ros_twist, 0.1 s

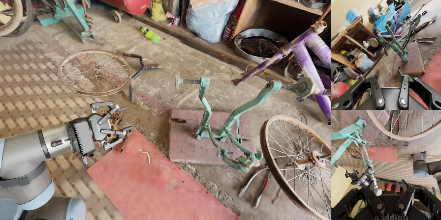R 384 -371 414, -56 57 -60, -54 -80 -25, 88. L 358 207 330, 77 -55 -34, -61 -43 -67, 63. Camera 152 4 751, 54 19 -82, 33 -94 -1

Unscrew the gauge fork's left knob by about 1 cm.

right_twist: {linear: {x: 0.027, y: 0.016, z: 0.010}, angular: {x: 0.05, y: 0.17, z: -0.11}}
right_gripper: {position: 0.088}
left_twist: {linear: {x: -0.005, y: -0.043, z: -0.011}, angular: {x: 0.05, y: -0.15, z: -0.14}}
left_gripper: {position: 0.058}
